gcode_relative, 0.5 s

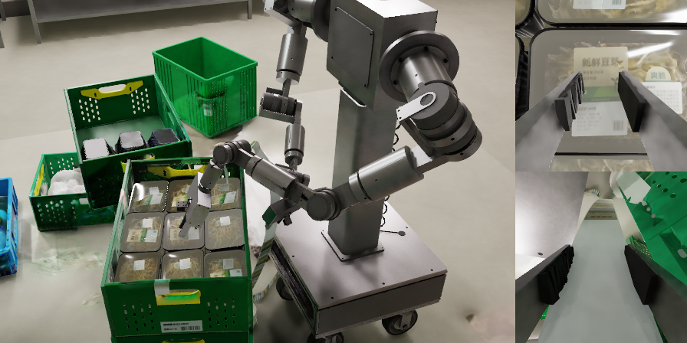R 224 -118 493, 20 -43 -88, 93 37 3, 47. L 611 96 743, 43 -11 -90, -26 -96 -1, 32. Camera 869 1471 1905, -28 -77 -56, -94 34 0

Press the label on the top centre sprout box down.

T1 G91 G1 X0.0 Y0.1 Z4.2 A0.0 B0.0 C0.0 S43.1
T2 G91 G1 X0.0 Y0.0 Z0.0 A0.0 B0.0 C0.0 S30.5
